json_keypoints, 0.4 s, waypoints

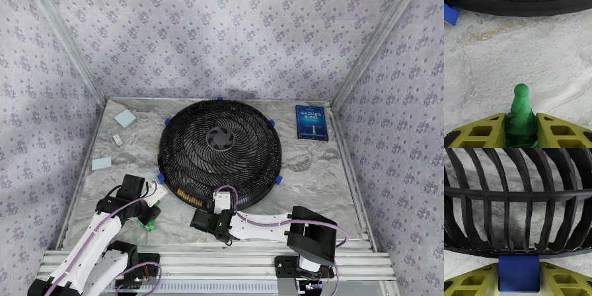R 171 -7 32, 51 3 -86, 4 -100 -1, 27. L 177 239 68, 28 -24 -93, -64 -77 0, 20. Camera -92 4 968, 51 -1 -86, 2 -100 2
{"right": {"points": [110.5, -10.5, 135.0, 170.5, 16.0, 31.8, 172.3, -30.9, 31.5]}, "left": {"points": [143.6, 267.2, 179.8, 164.4, 223.5, 68.2, 190.0, 254.5, 68.1]}}

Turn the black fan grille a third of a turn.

{"right": {"points": [125.6, -119.8, 140.1, 172.2, -84.5, 34.8, 181.7, -102.1, 35.0]}, "left": {"points": [143.5, 267.3, 179.8, 170.8, 231.3, 68.1, 183.6, 246.7, 68.1]}}
